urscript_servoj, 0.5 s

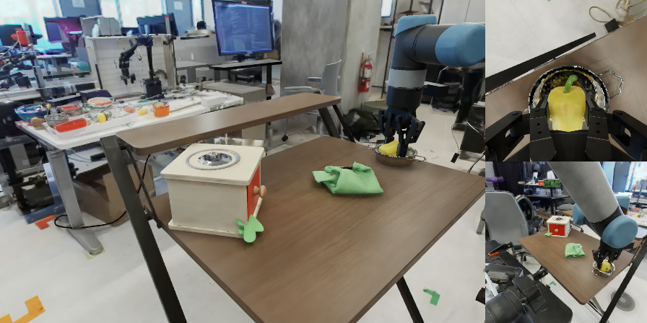R joints -210 -43 95 -142 -90 -271, 632 -216 37, 0 0 -100, -87 50 0, 38. Camera 354 556 322, 69 -61 -39, -68 -73 -4
servoj([-3.6723, -0.7510, 1.6529, -2.4739, -1.5688, -4.7212])
rq_move(140)

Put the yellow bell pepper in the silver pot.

servoj([-3.6712, -0.7489, 1.6583, -2.4779, -1.5696, -4.7203])
rq_move(255)
